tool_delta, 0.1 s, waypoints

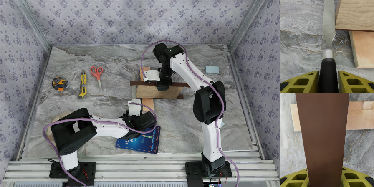R 101 845 521, -13 99 0, -4 -1 100, 22. L -32 918 416, -4 61 79, 100 3 3, 21. Camera 971, 0 87 49, 100 0 0

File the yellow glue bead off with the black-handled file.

R503496508502499497479 L501512517492497504479
